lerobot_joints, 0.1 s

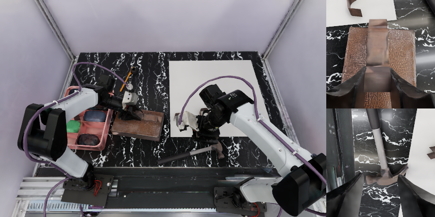R joints 33 81 71 -72 -22 -64, 187 -139 154, -11 38 -92, 99 16 -5, 48. L joints -9 93 56 -37 63 72, 283 128 110, -1 -90 -44, -100 1 0, 29. Camera -107 -28 852, 50 7 -86, 11 -99 -1
{"right_j1.pos": 33.3, "right_j2.pos": 81.3, "right_j3.pos": 70.5, "right_j4.pos": -72.1, "right_j5.pos": -22.3, "right_j6.pos": -63.7, "right_grip.pos": 55, "left_j1.pos": -8.8, "left_j2.pos": 93.2, "left_j3.pos": 56.2, "left_j4.pos": -37.0, "left_j5.pos": 63.0, "left_j6.pos": 72.0, "left_grip.pos": 34}

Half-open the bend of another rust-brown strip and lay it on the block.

{"right_j1.pos": 34.7, "right_j2.pos": 78.6, "right_j3.pos": 64.7, "right_j4.pos": -70.3, "right_j5.pos": -19.1, "right_j6.pos": -73.2, "right_grip.pos": 56, "left_j1.pos": -8.3, "left_j2.pos": 96.1, "left_j3.pos": 53.8, "left_j4.pos": -31.3, "left_j5.pos": 72.1, "left_j6.pos": 72.3, "left_grip.pos": 0}
